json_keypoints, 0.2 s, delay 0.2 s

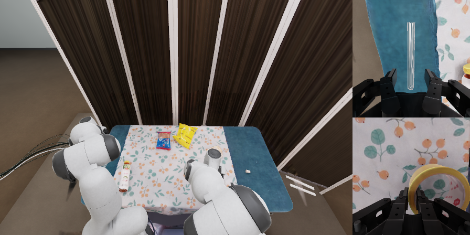R 306 -185 90, 0 0 -100, -99 11 0, 12. L 500 562 125, 0 0 -100, -17 -98 0, 48. Camera -122 -11 1104, 71 3 -71, 3 -100 -1
{"right": {"points": [306.1, -184.5, 210.2, 321.8, -186.2, 90.2, 290.1, -182.8, 90.2]}, "left": {"points": [500.0, 561.5, 245.0, 493.7, 528.5, 124.9, 505.5, 595.4, 125.1]}}

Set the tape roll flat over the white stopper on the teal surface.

{"right": {"points": [305.6, -183.4, 208.8, 315.4, -184.7, 88.7, 295.5, -182.6, 88.8]}, "left": {"points": [499.8, 561.7, 245.0, 493.6, 528.4, 125.0, 505.4, 595.4, 125.1]}}
